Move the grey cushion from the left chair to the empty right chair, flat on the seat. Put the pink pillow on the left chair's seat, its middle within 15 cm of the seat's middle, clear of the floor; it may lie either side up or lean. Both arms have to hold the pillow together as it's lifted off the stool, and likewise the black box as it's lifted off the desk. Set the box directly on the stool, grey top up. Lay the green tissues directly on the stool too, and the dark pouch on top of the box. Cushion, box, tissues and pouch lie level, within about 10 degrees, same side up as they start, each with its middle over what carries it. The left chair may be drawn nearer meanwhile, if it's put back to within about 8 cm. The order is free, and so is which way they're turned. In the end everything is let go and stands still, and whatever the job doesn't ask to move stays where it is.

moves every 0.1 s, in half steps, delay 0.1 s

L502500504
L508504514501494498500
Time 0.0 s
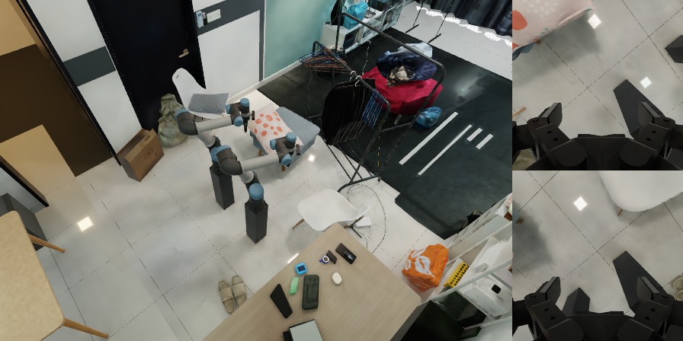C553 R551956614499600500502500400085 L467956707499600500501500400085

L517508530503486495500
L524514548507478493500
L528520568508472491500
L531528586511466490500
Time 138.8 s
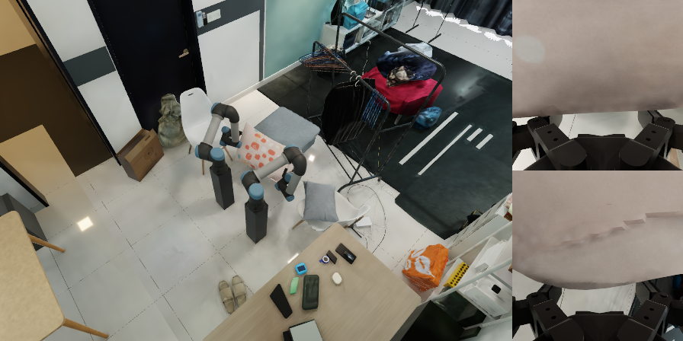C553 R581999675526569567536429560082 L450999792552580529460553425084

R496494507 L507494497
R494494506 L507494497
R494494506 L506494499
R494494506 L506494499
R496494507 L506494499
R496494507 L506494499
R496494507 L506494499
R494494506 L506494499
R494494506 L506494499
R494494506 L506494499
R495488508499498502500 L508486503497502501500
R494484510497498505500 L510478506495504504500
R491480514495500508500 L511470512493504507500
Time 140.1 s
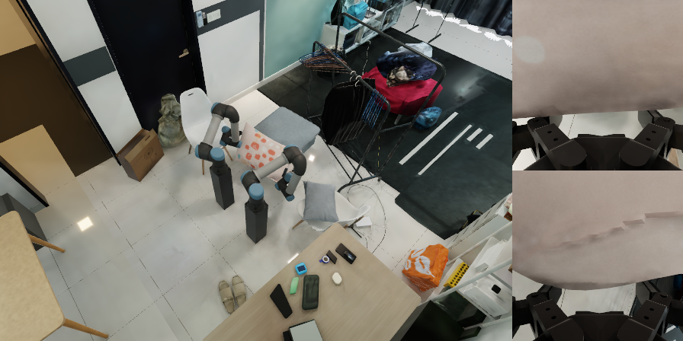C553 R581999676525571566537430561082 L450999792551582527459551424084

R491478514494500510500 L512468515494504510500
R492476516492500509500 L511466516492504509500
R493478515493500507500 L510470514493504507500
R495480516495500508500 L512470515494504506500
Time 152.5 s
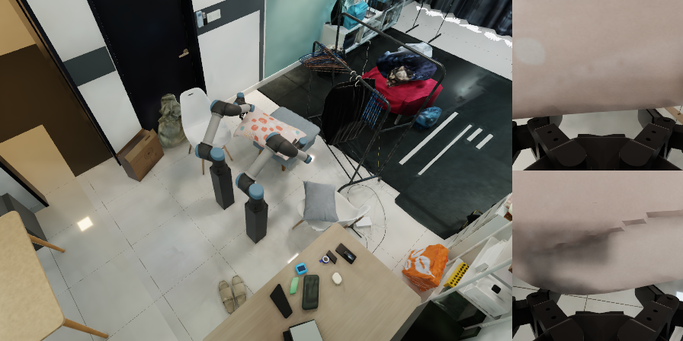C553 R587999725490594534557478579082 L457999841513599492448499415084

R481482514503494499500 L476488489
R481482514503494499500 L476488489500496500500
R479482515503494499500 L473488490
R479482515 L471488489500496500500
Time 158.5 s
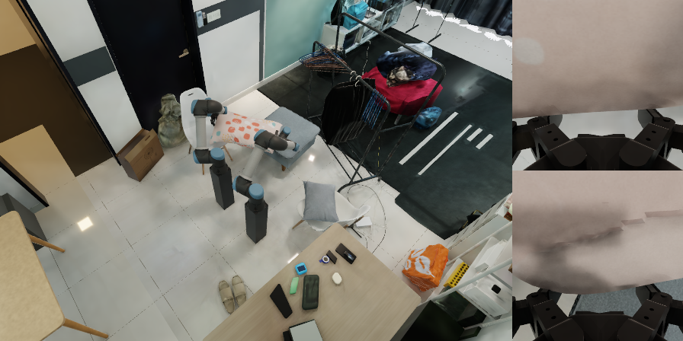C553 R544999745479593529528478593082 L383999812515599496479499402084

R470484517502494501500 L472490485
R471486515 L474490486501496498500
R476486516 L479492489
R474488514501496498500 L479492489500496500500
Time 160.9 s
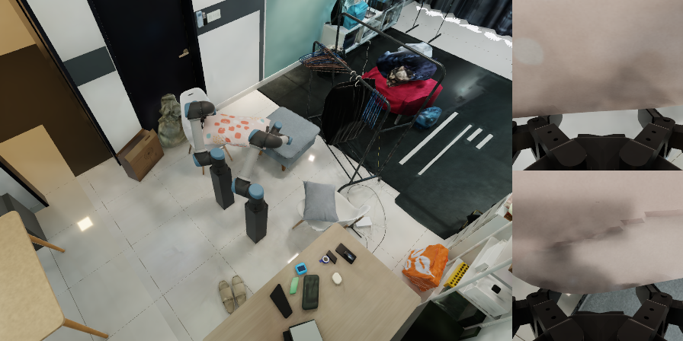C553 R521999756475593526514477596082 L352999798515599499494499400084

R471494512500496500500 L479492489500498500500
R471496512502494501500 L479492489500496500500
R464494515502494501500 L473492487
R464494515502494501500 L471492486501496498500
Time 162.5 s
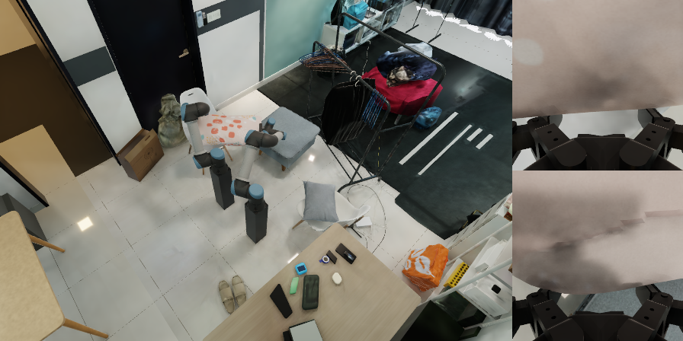C553 R505999764473594523504477597082 L333999790515599500503499400084

R463494514502494501500 L471494486500494500500
R463494514501494503500 L471494486
R462494516501494503500 L471496486500494500500
R462494516500494500500 L471496489
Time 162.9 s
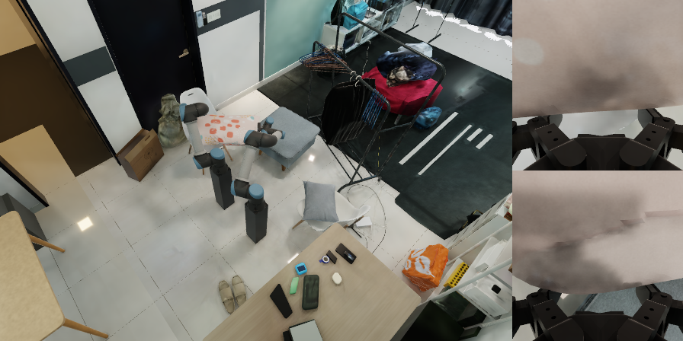C553 R501999767472593523502477597082 L328999788515599500506499400084

R466496512 L478496491
R466496512500494500500 L478498491501498498500
R464496512 L476498489501496498500
R460494515501494503500 L470498488
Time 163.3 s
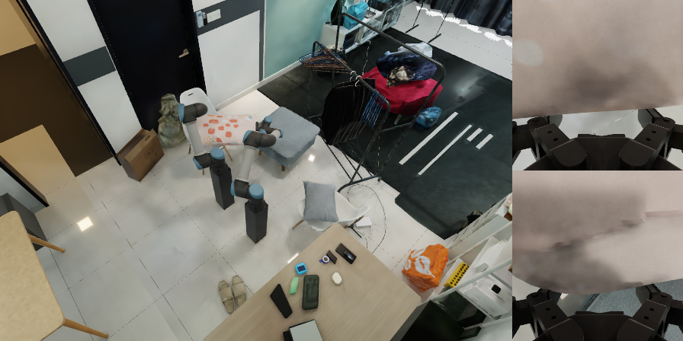C553 R496999769472594522499477597082 L323999786515599501508500400084

R460496515502494501500 L471496486500496500500
R460496515502494501500 L473498487500496500500
R460496515500494500500 L473498487500494500500
R466496512 L478498491
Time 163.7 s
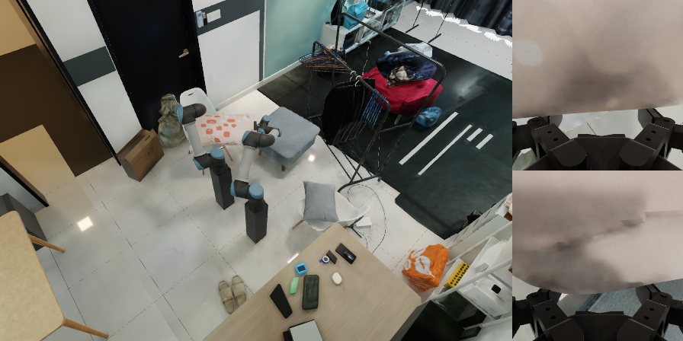C553 R491999771471593521497477597082 L317999783515599501511500401084

R466496512499494502500 L478498491499496497500
R464496512 L475498491
R459496516502494501500 L470498491501496498500
R459496516 L471500489
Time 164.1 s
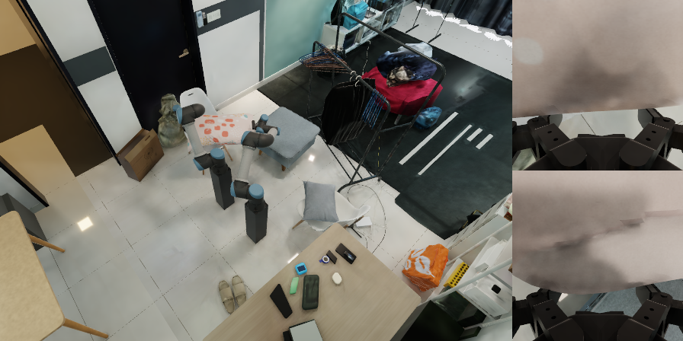C553 R487999773471593520495477597082 L313999782515599501513499401084

R460496515500494500500 L471500489500496500500
R458496514500494500500 L471500489498496499500
R465498511 L477500492
R466498512502496501500 L478500493501496498500
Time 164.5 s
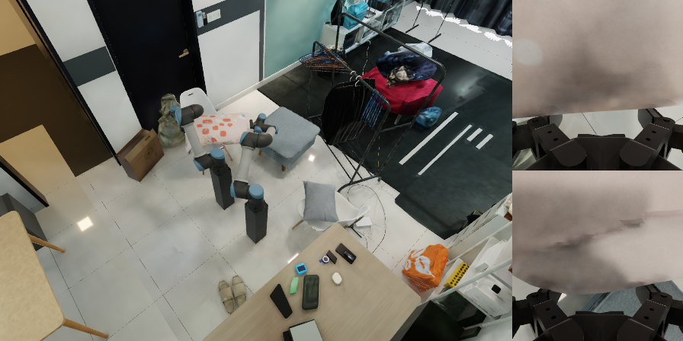C553 R482999776470594520492477597082 L307999780515599502515499401084

R463496514502494501500 L477500492
R456496517502494501500 L470500491501496498500
R454498516500494500500 L470502491500496500500
R457498515 L470502491
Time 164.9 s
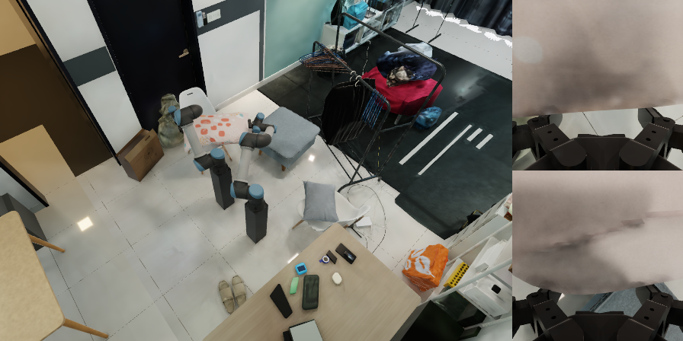C553 R476999779470593519490477597082 L302999779515599503518500402084

R457496515499494502500 L470502491500496500500
R462496511 L477500492
R462496511 L478502493501496498500
R462498511502496501500 L478502493
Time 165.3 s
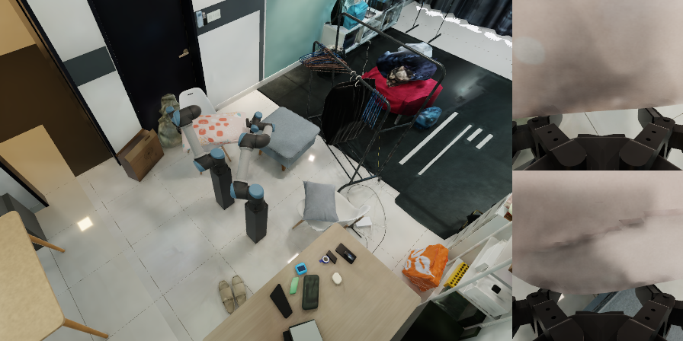C553 R472999781469593518488477597082 L298999778515599503519500402084

R457498515502494501500 L472502492500496500500
R458500514500494500500 L472502492
R457498515500494500500 L472502492498496499500
R458500514 L474502493499496497500
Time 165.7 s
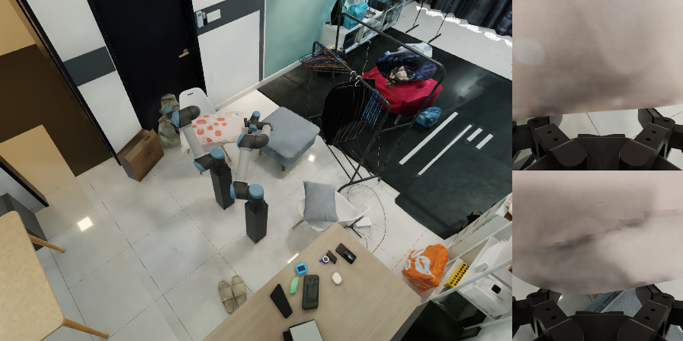C553 R467999783469593518486477596082 L293999776514599503521500402084

R465498511 L480500494
R465500511501496503500 L480502494501496498500
R464500512499494502500 L478504493
R460502515500494500500 L474506493501496498500
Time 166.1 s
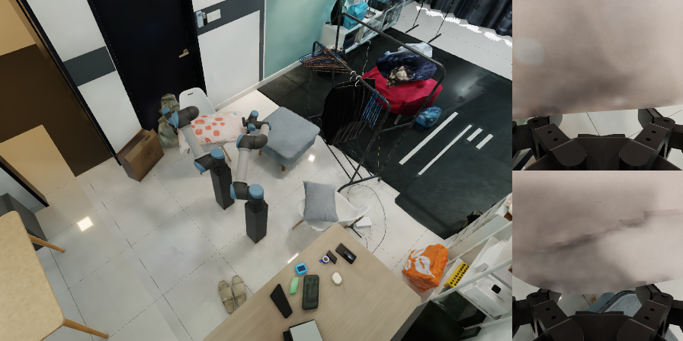C553 R462999785469593517485477596082 L289999775515599503524500403084

R459502512500494500500 L474506493
R459504512 L474506493500496500500
R460504515502494501500 L475506494
R466502512 L482504495
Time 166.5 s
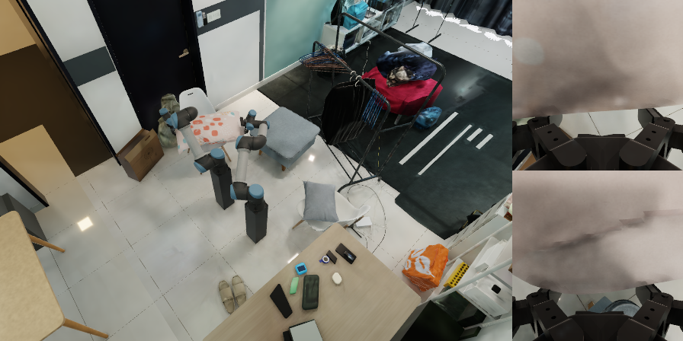C553 R457999788468593516482477596082 L284999774515599504526500403084

R469504508 L484508495501498498500
R470506507 L484510495
R469508508499496502500 L483512494501496498500
R470506507 L486510496
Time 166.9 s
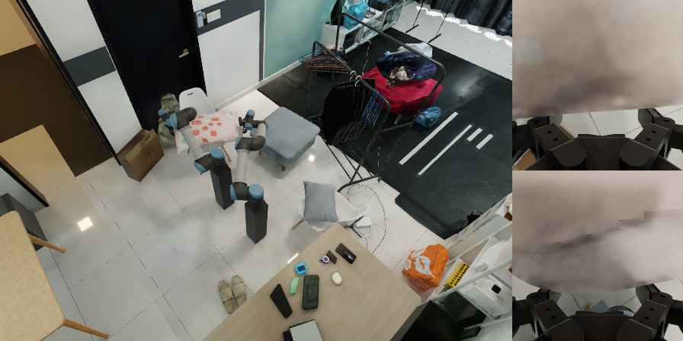C553 R454999790468593516481477595082 L280999773515599504527500404084

R472506506 L489510495
R473506504500496500500 L488508497
R475504506 L489508498500498500500
R479504503 L492508497
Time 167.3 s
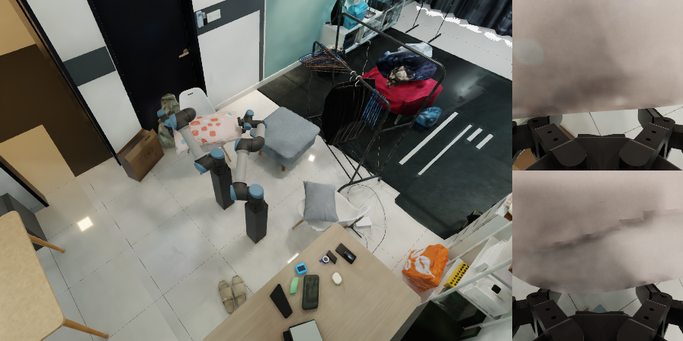C553 R451999791468593515479477595082 L278999772515599504528500404084

R482506503 L497510498
R483508501 L498510499
R485506502 L497510501
R484506499 L498510499
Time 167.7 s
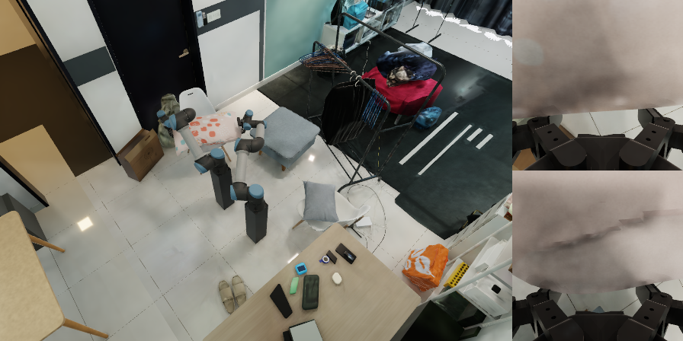C553 R450999792468593515479477595082 L277999772514599504529500404084

R484504499 L498508499
R486504500 L500508500
R486504500 L500508500
R486504500 L500508500
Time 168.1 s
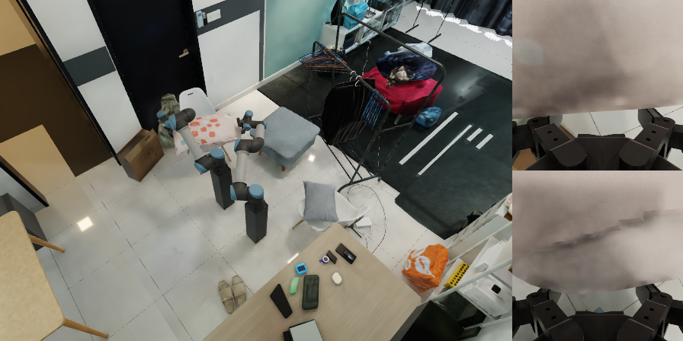C553 R449999792468593515479477595082 L276999772514599504529500404084

R486502500 L498506499
R486500500
R487500499 L501502498
R488500500 L503504499
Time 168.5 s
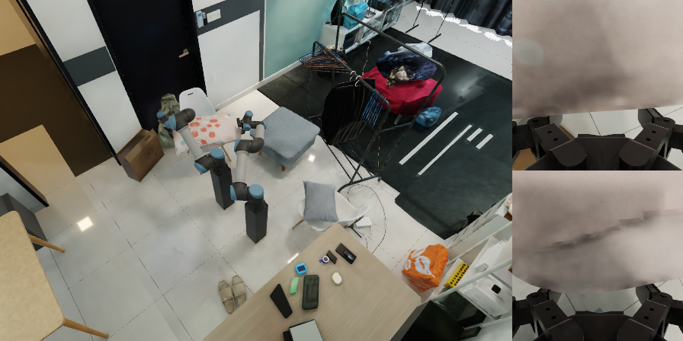C553 R449999792468593515479477595082 L276999772514599504529500404084

R488502500 L503506499
R488502500 L502506501
R488502497 L503506499
R488502497 L503506499
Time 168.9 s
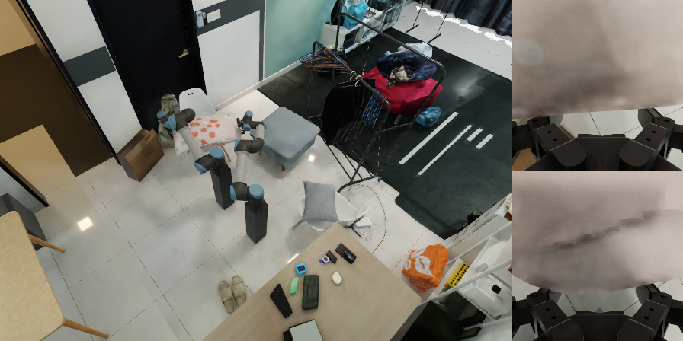C553 R449999792468593515479477595082 L276999772514599504529500404084

R488502500 L503506499
R488500500 L503508499
R488500500 L503506499
R489498498
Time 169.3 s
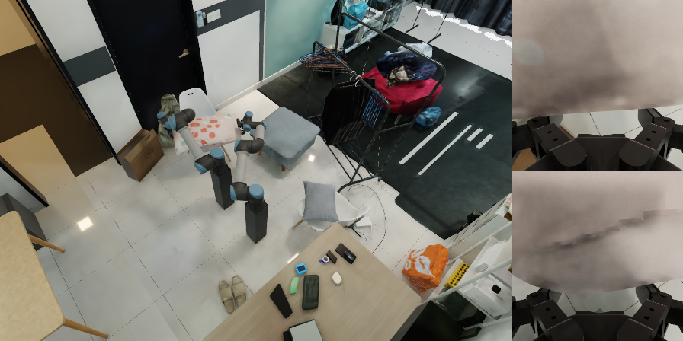C553 R449999792468594515479478595082 L276999772514599504529500404084

R488492500
R488494500
R488494500
R488492500
R488492500
R488492500
R487490501
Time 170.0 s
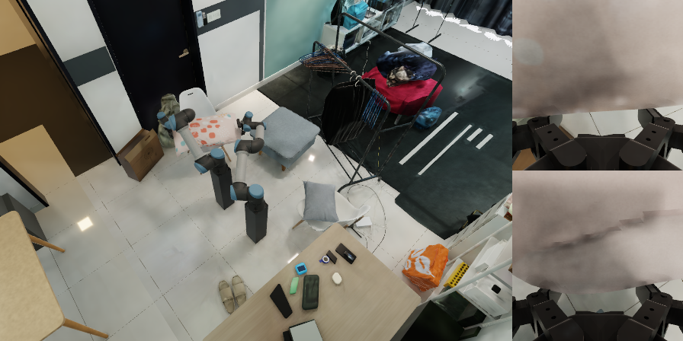C553 R449999792468594515479478595082 L276999772514599504529500404084

R488492500
R488492500
R488494500
R489490502
R489490502
R488492500
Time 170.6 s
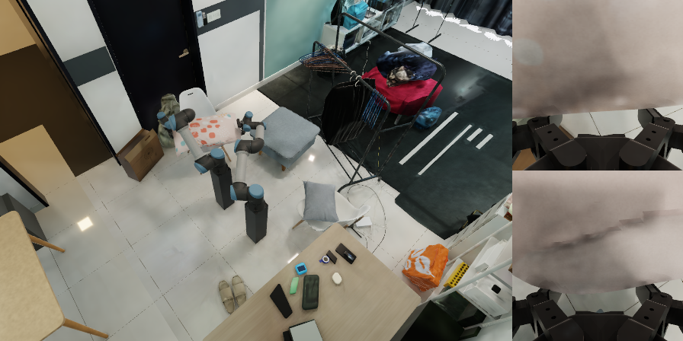C553 R449999792468594515479478595082 L276999772514599504529500404084

R488494500
R488494500
R488490500
R488492500
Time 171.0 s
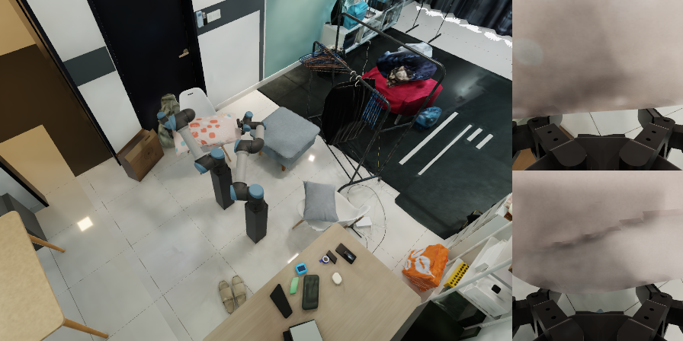C553 R449999792468594515479478595082 L276999772514599504529500404084

R488492500
R489490502
R488492500
R488490500
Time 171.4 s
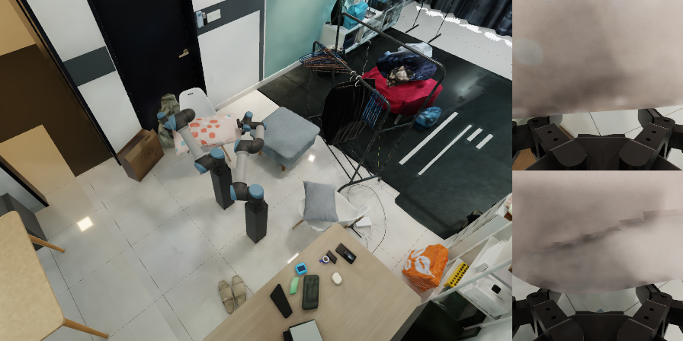C553 R449999792468594515479478595082 L276999772514599504529500404084

R488492500
R489488502
R489488502
R488492500
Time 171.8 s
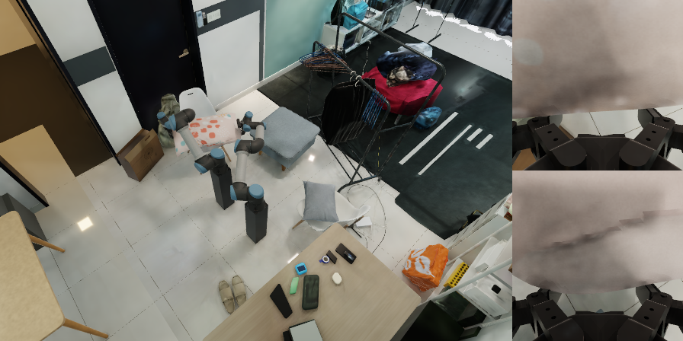C553 R449999792468594515479478595082 L276999772514599504529500404084

R488494500
R488492500
R488490500
R488492500
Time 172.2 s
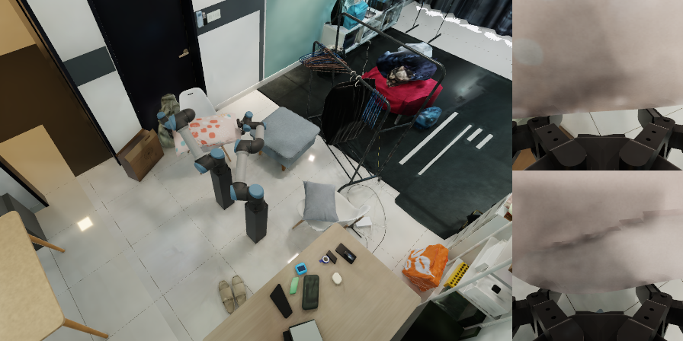C553 R449999792468594515479478595082 L276999772514599504529500404084

R488490500
R489488502
R488490500
R489488502
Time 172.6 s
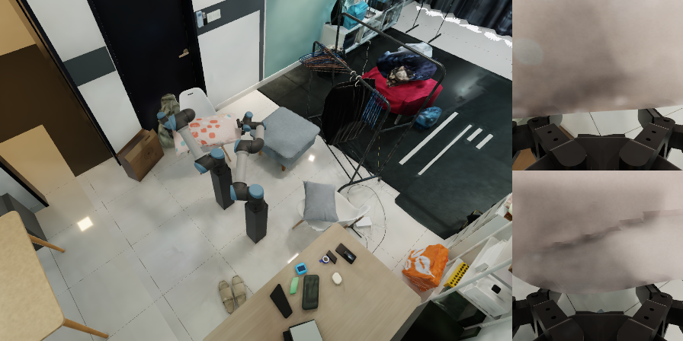C553 R449999792468594515479478595082 L276999772514599504529500404084

R488490500
R489488502
R488492500
R489488502
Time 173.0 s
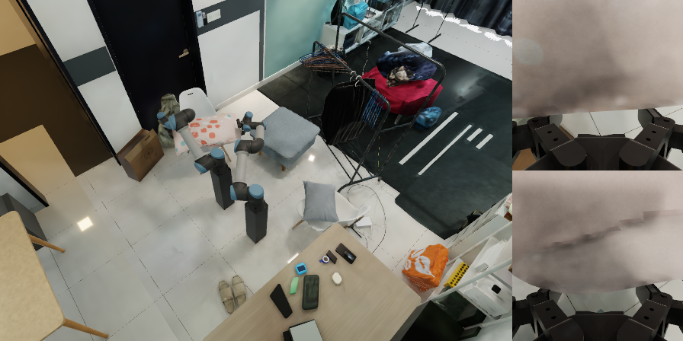C553 R449999792468594515479478595082 L276999772514599504529500404084

R488490500
R488490500
R488492500
R489488502
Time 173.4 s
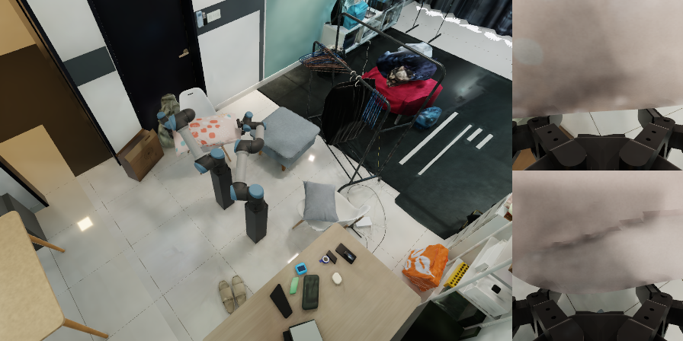C553 R449999792468594515479478595082 L276999772514599504529500404084

R489488502
R488490500
R488492500
R488492500
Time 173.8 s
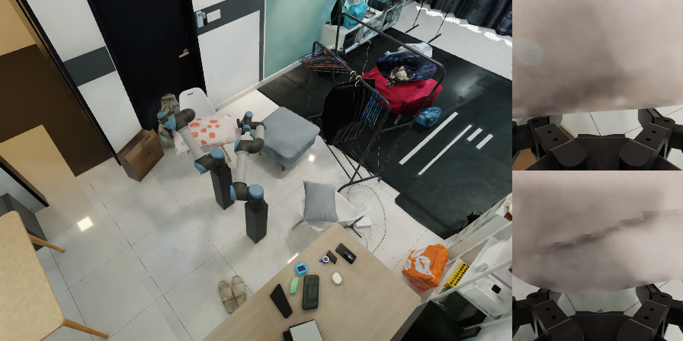C553 R449999792468594515479478595082 L276999772514599504529500404084

R489490502
R488490500
R488490500
R488492500
R489490502
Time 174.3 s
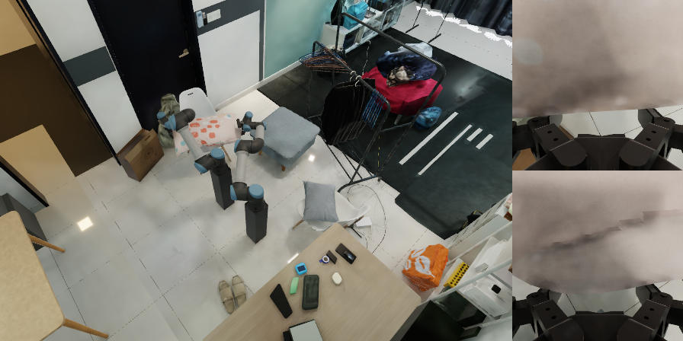C553 R449999792468594515479478595082 L276999772514599504529500404084

R489490502
R488492500
R488492500
R488492500
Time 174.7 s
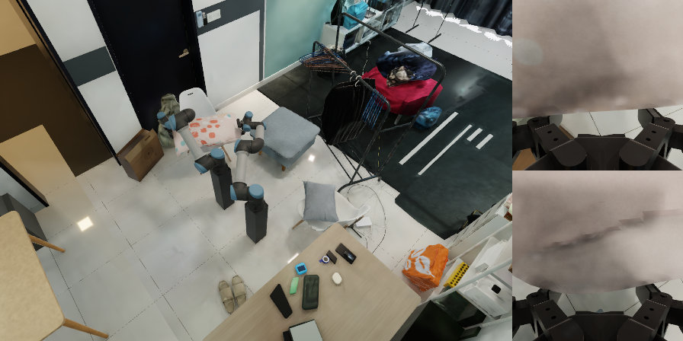C553 R449999792468594515479478595082 L276999772514599504529500404084

R490490501
R488492500
R488490500
R490490501
R490490501
R489496502 L503506499
R489500502 L503512499
R490502501 L503514499
R488504500 L503514499
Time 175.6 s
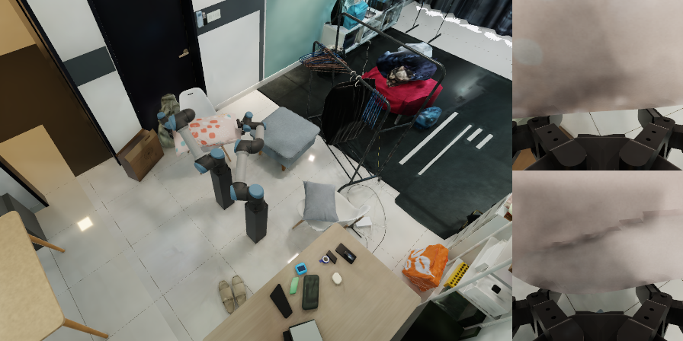C553 R449999792468594515479478595082 L276999772514599504529500404084

R488506500 L503512499
R490506501 L503514499
R488502500 L503510499
R488502500 L503510499
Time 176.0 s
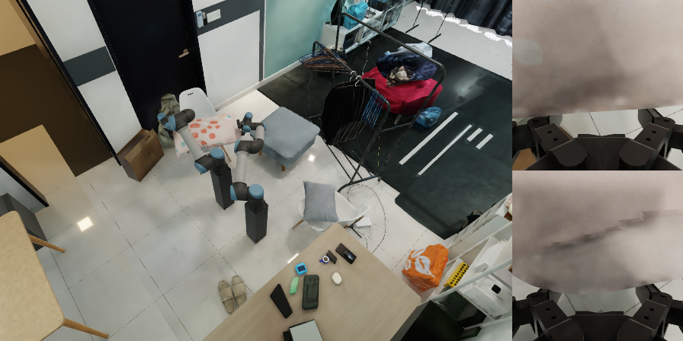C553 R449999792468594515479478595082 L276999772514599504529500404084

R490502501 L503508499
R488504500 L503510499
R488504500 L503508499
R488504500 L503508499
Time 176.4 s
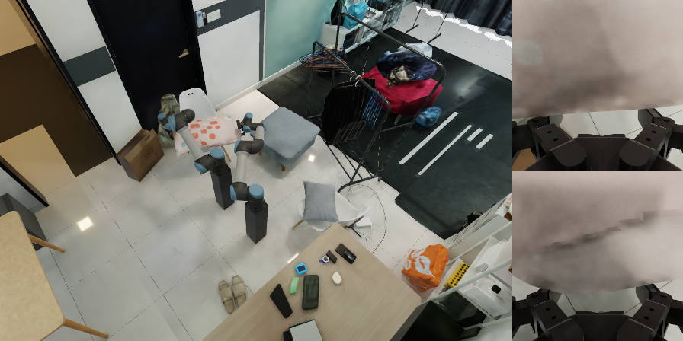C553 R449999792468594515479478595082 L276999772514599504529500404084

R488502500 L503506499
R488500500 L503506499
R488500500 L503506499
R488502500 L503506499
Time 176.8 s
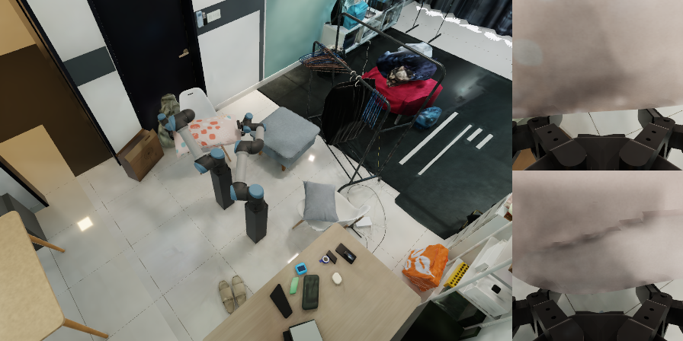C553 R449999792468594515479478595082 L276999772514599504529500404084

R488504500 L503506499
R490502501 L503506499
R490502501 L503508499
R488500500 L503506499
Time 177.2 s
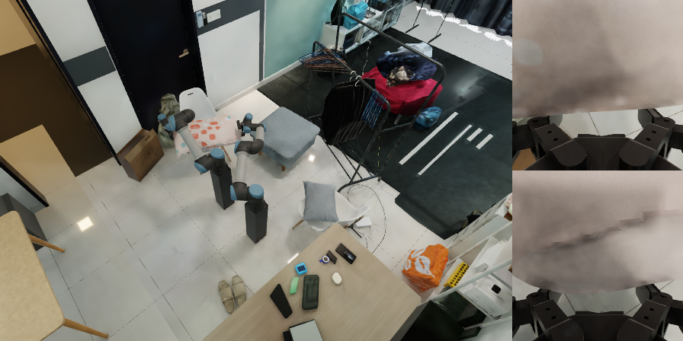C553 R449999792468594515479478595082 L276999772514599504529500404084

R488500500 L503504499
R488500500 L503504499
R490502501 L503506499
R488502500 L503508499
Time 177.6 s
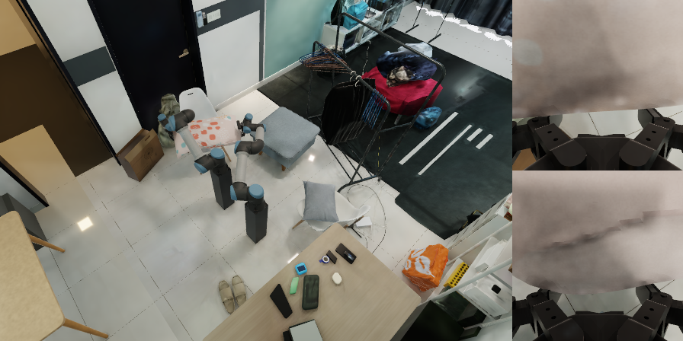C553 R449999792468594515479478595082 L276999772514599504529500404084

R488500500 L504506498
R489498498 L504506498
R489498498 L504504498
R489498498 L504504498
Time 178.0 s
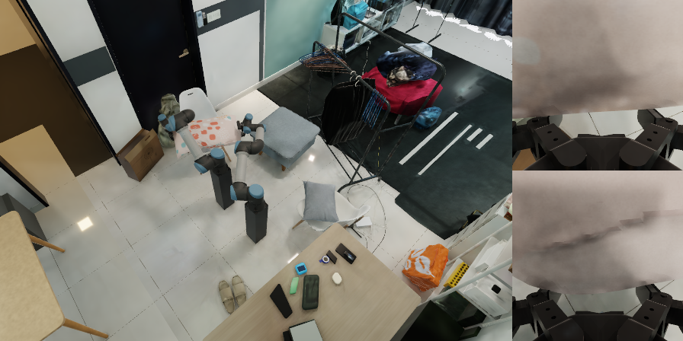C553 R449999792468594515479478595082 L276999772514599504529500404084

R490494501 L504504498
R490494501 L504504498
R490496501 L504504498
R489498498 L504504498
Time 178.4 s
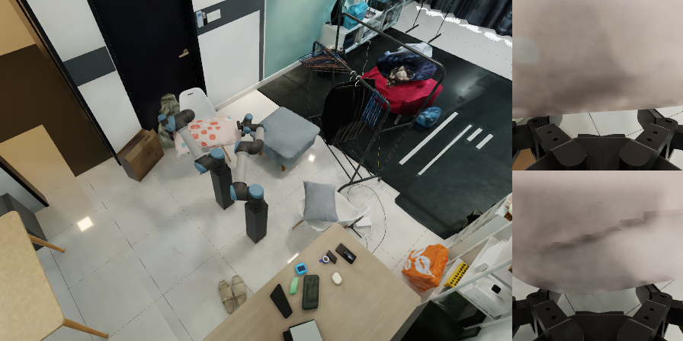C553 R449999792468593515479477595082 L276999772514599504529500404084

R489498498 L504504498
R489496498 L504504498
R490492501 L504504498
R490492501 L504504498
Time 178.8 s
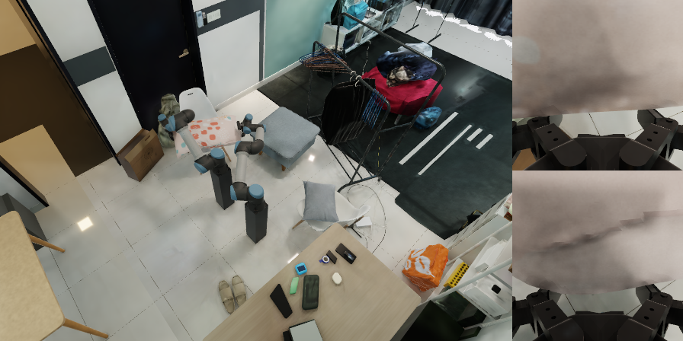C553 R449999792468594515479478595082 L276999772514599504529500404084

R490492501 L504504498
R490494501 L504504498
R490494501 L504504498
R490498501 L504502498
R489506498 L504502498
R489510498 L504500498
R489512498
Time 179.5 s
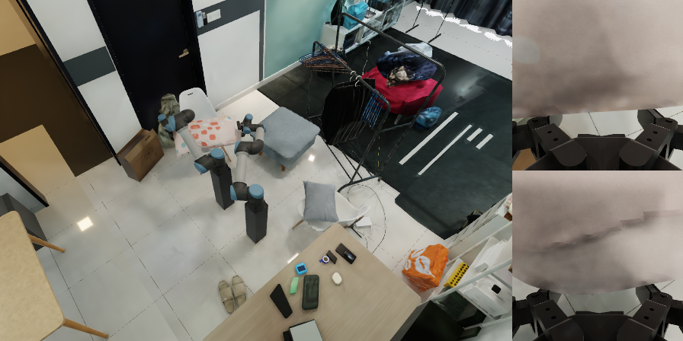C553 R449999792468593515479477595082 L276999772514599504529500404084

R496508500 L498500496
R501502503 L493500496
R505498503 L489500495
R511498505 L484500495
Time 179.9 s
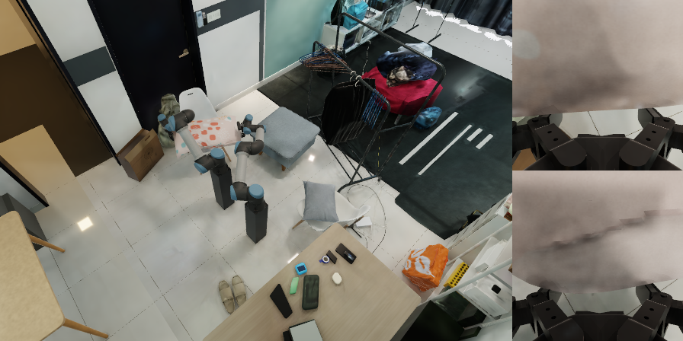C553 R449999792468593515479477595082 L275999772514599504529500404084

R518498505 L481500493
R525494506 L479498492
R523484505 L481490493500498500487
R523474505 L481482493500498500487
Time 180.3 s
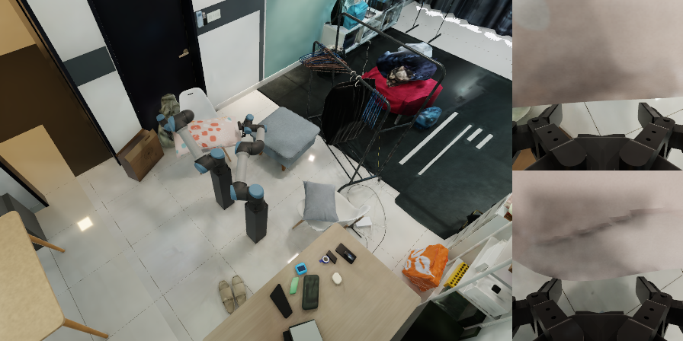C553 R451999793467593515478477595082 L272999771515599504529500404083

R520464506 L481476493500498500488
R520468506 L483478494
R517466506 L483474496500500500484
R520464506 L483470496500500500484
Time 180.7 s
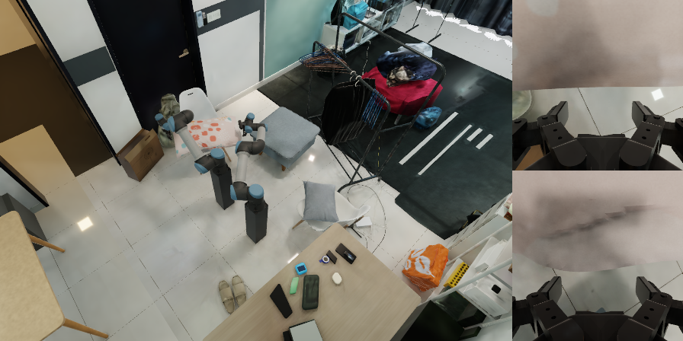C553 R453999793467593514478478595082 L270999771515599504529499404070

R522456507 L482462495502500501486
R519460507 L484468495
R519460507 L484468495502500501485
R521458508 L483468494500500500484
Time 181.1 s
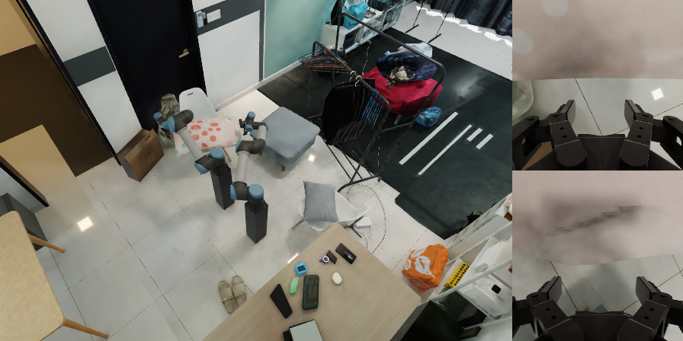C553 R454999793467593514478478595082 L269999770515599504529499404055

R523452508 L480464494500498500486
R519460507 L483470496
R515470507 L488480497
R511482505 L492488497
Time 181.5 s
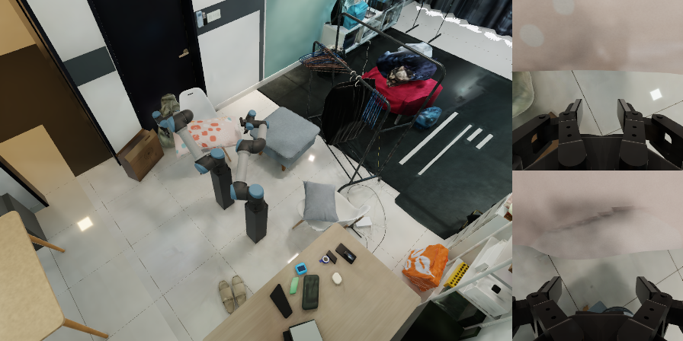C553 R456999794467593514478478595082 L267999770516599503529499404040

R511484505 L492490497
R511484505 L492490497
R510484506 L495494497
R507490504 L498496499
